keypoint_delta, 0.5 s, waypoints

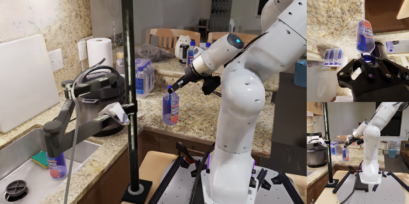R 82 462 1090, -59 70 40, -55 1 -84, 28. Camera 823, 0 43 90, 100 0 0

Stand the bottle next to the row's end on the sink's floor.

R336483422448500410495499451
